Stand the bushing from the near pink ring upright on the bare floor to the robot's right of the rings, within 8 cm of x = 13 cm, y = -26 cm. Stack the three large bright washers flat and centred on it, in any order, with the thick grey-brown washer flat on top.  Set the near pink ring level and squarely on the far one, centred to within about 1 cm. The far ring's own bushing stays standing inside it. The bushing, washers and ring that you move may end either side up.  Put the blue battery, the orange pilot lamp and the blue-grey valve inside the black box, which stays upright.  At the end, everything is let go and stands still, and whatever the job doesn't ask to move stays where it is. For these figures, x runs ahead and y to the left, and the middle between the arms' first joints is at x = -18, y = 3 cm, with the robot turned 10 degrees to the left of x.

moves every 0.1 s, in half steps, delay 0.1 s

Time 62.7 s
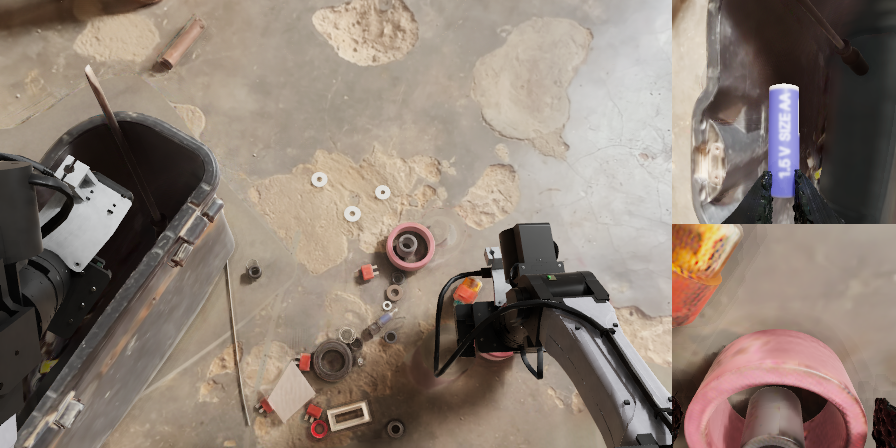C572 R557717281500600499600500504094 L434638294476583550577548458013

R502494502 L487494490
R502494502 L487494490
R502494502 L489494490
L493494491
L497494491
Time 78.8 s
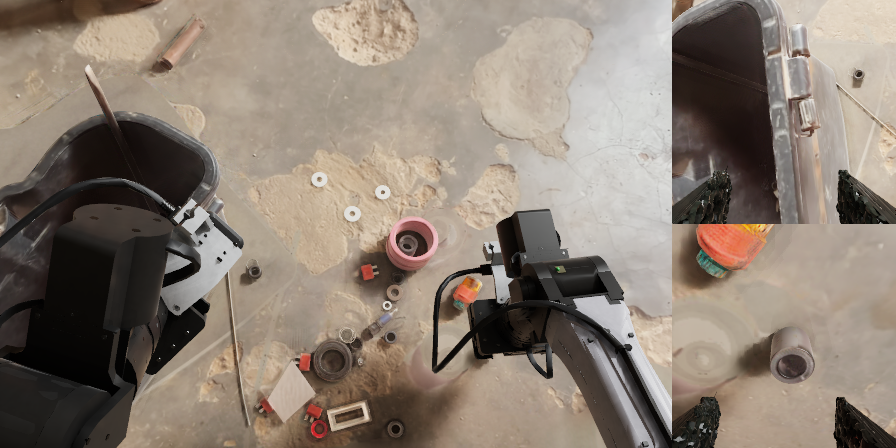C572 R556706278501600494600499506058 L458636289491582556568546443053

R508524513514500500500
R507522519514500500500
R505522517512500500500
R506522511508500501500
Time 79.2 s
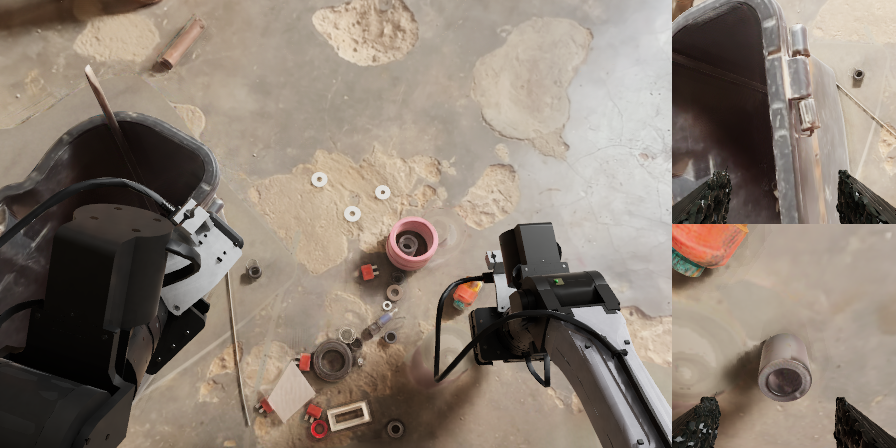C572 R556710278501600496600499505058 L458636289491582556568546443053

R507522509
R507520509
R507518507
R505518507
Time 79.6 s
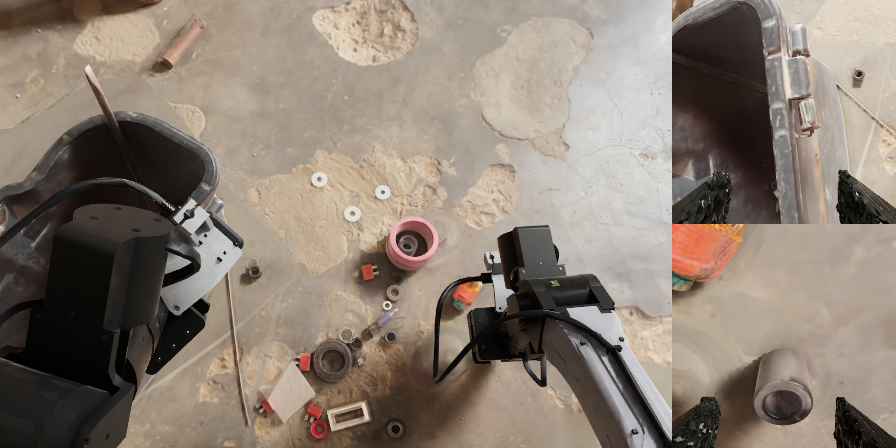C572 R557713278501600497600499505058 L458636289491582556568546443053

R505518507
R505516505
R505514505
R505510505
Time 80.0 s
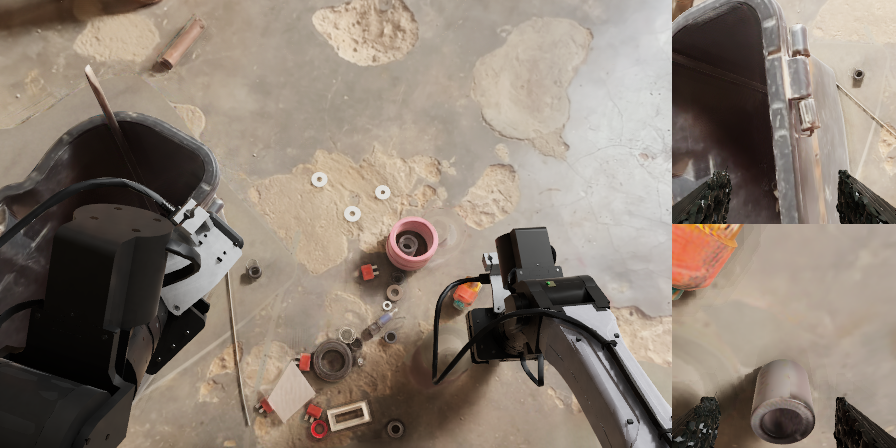C572 R557715279501600498600499505058 L458636289491582556568546443053

R505508505
R506506503
R506504501
R506504501
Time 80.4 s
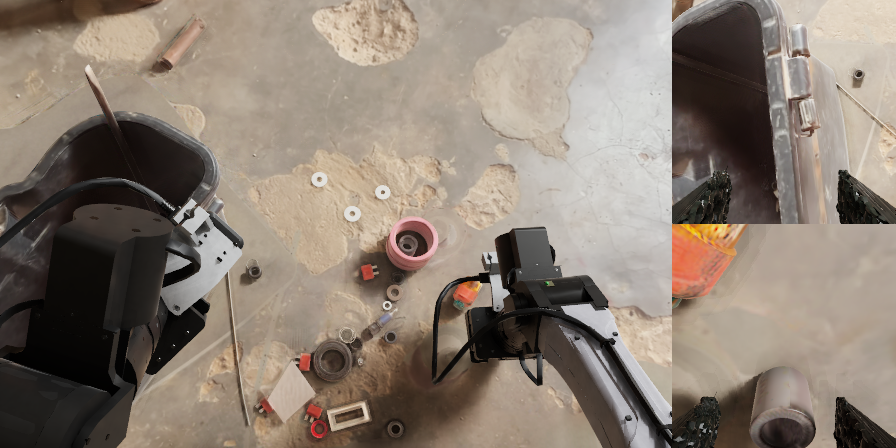C572 R557716279501600498600499505058 L458636289491582556568546443053

R506504499
R504502501
hold
R499498504
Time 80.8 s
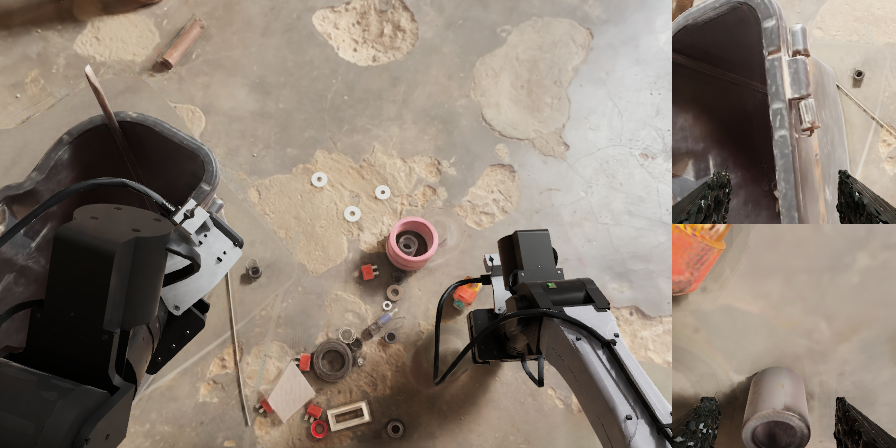C572 R557717279501600498600499505058 L458636289491582556568546443053

hold
hold
hold
R500498500502500500460
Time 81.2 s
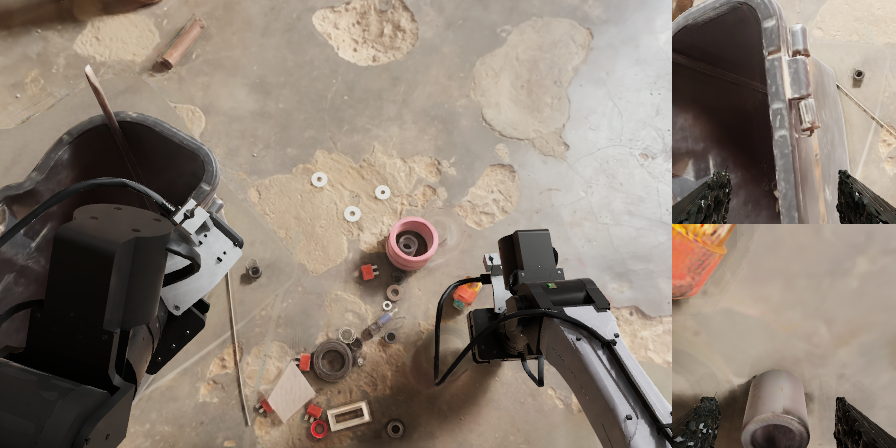C572 R557717279501600499600499505058 L458636289491582556568546443053

R500498500502500500460
R500498502502500500478
R500498502500500500490
R500498502500500500490
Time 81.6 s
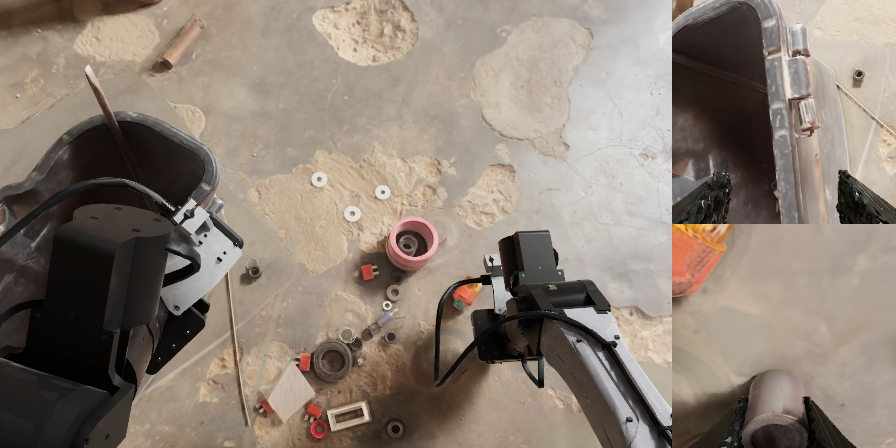C572 R557717279501600499600499505027 L458636289491582556568546443053

R500498502500500500490
R502482502 L529506497501506496500
R501466504500498500490 L560510493501514494500
R501452504498496498490 L584512491503520492500
R502454502 L571506499506516491500
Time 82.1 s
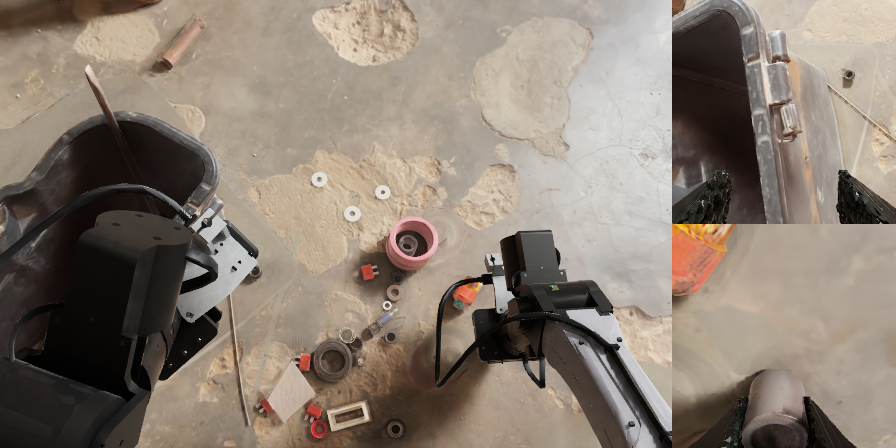C572 R557715279501600500600499505027 L463637287494583556564546438053

R506456501494500499490 L568508503508510487500
R511460498492502499490 L572512506509508483500
R514456502494504499490 L588516504509510481500
R510464502494504499490 L574510506509506483500
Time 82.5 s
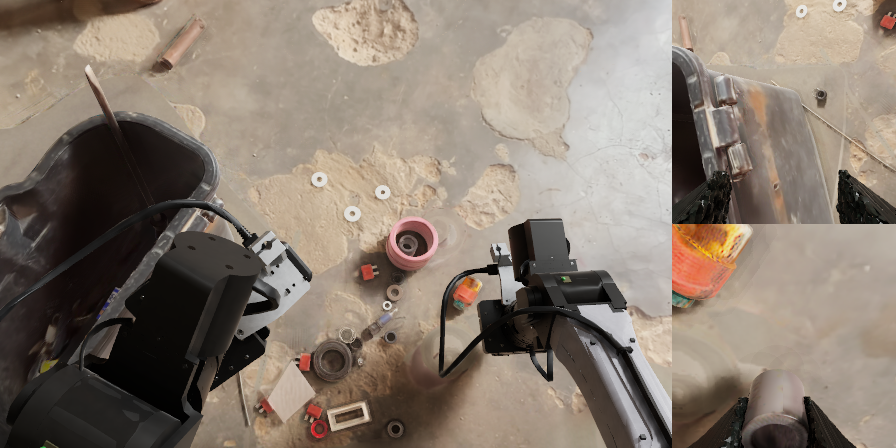C572 R558709281500600501600500505027 L474641285502583556559544432053

R513468504494506499490 L573512510509502481500
R517470509494508499490 L577516512509500479500
R522468516494510499490 L587524512508502477500
R516476513494508499490 L571516512507500479500
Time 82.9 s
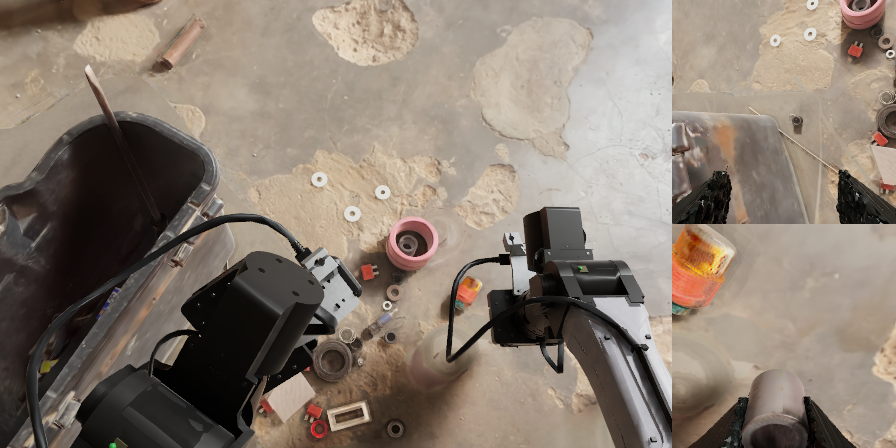C572 R561705284500600502600500501027 L486645284510582557558542430053

R520482515490510498490 L572520518508498477500
R525488518488512498490 L578528519506496475500
R532486527490516498490 L588538518506496475500
R525488520492512499490 L574528518506496477500
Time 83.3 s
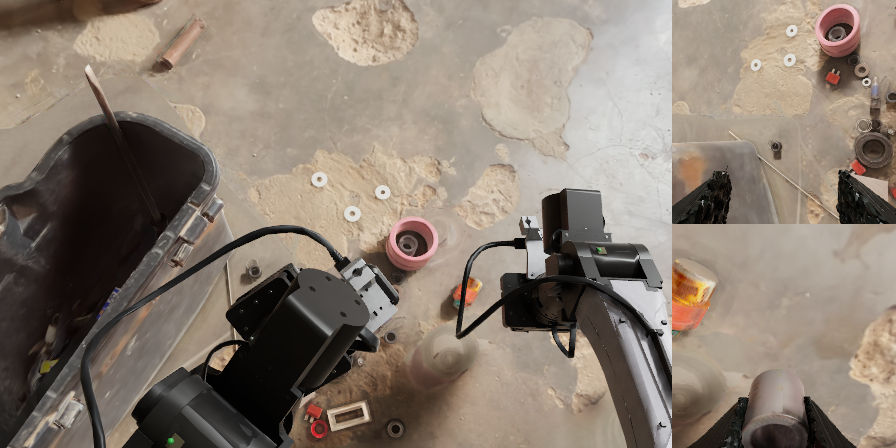C572 R565702289500600502600500494027 L497651284518579558560538429053

R527492523492512499490 L575534524504494476500
R532498529490514498490 L579542527502492474500
R538502539490516500490 L589554527500492474500
R531502531492514499490 L577546523500492478500
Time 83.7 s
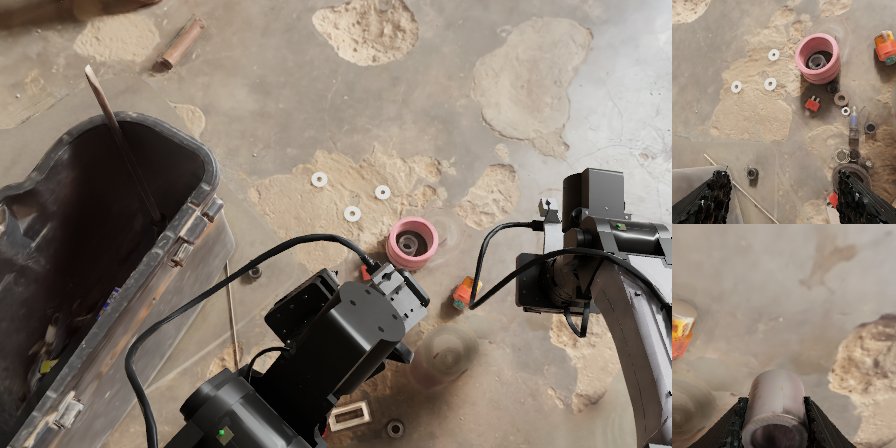C572 R569701293501600502599500488027 L504656285523577559563534430053

R528506527492512499490 L575544524500490476500
R526510528494510499490 L577546527502490474500
R531514535494512499490 L583558528501490472500
R525512530494510499490 L571550524500490478500
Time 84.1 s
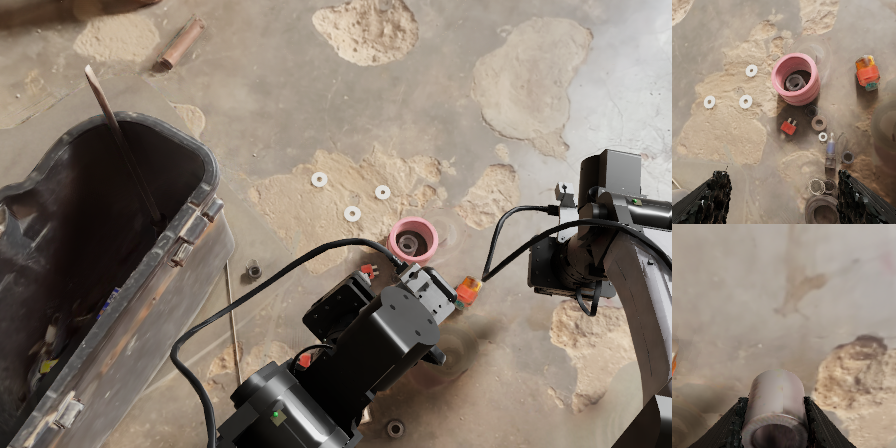C572 R574702298500600499598500482027 L515666287529576559568527432053

R521514532498508500490 L571550526500490476500
R521516532498508498490 L573550526500490474500
R523522536500510498490 L579564525501488472500
R519518533500508498490 L567554521500490478500
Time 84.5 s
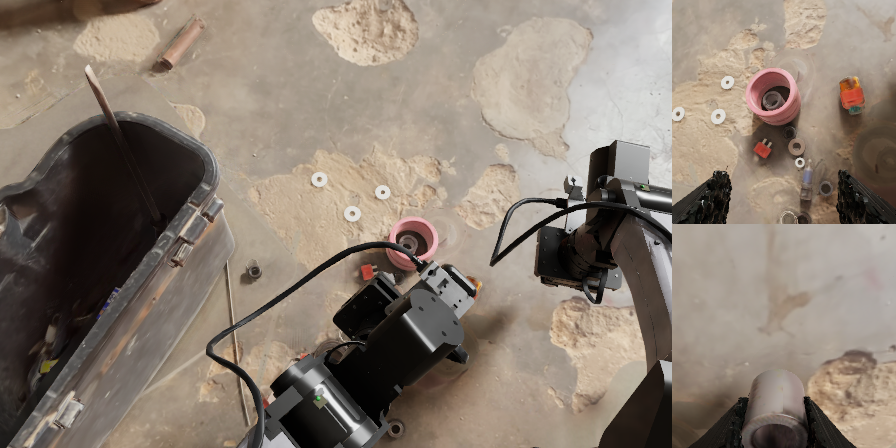C572 R576704300500600498598500479027 L522673289532574559572522434053

R517520531500508498490 L566554521500490478500
R516520529500506498490 L567554525500490474500
R516524529500508498490 L571568526498490473500
R514520527500506498490 L560562520497492479500
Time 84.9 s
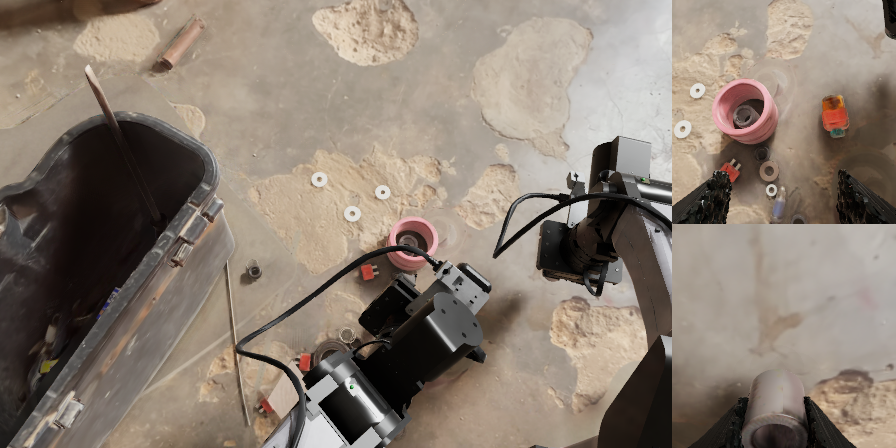C572 R578707303500600498598500478027 L530682291536572560576515436053

R512520524500506498490 L560562520497492479500
R510520524500506498490 L562560520500492478500
R509524522 L566574521500492478500
R507520519 L550564514499492482500
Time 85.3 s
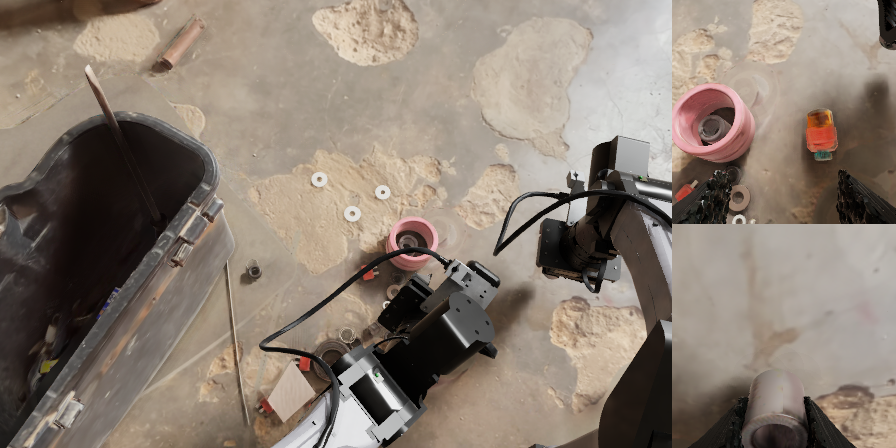C572 R579710304500600498597500477027 L536692293538570560578509439053

R507522517 L546564514499494484500
R506522513 L544558515501494482500
R506524511 L542554515501494484500
R505526509 L537560510500496488500
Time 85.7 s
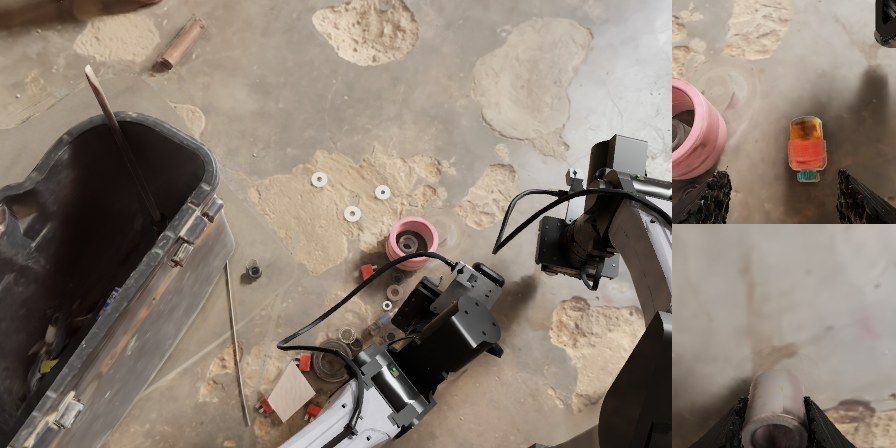C572 R579711306500600499597500477027 L541702295541569560580505440053

R503526505496506499490 L531552507500498490500
R504526503496506499490 L527544506500498490500
R502528500496506499490 L522544504499498492500
R502528498494506499490 L520542503499498494500
